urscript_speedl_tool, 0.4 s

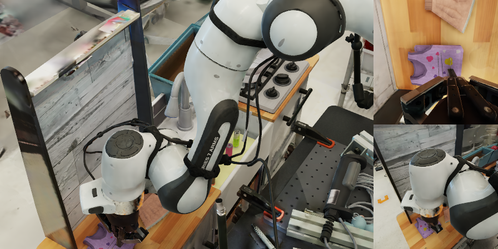R -152 1019 708, -11 99 6, 84 13 -52, 0. Camera 1050, 0 68 74, 100 0 0

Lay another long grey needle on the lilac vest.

speedl(in_tool([0.001, -0.001, 0.000, 0.00, 0.00, 0.00]), a=5)
rq_move(255)
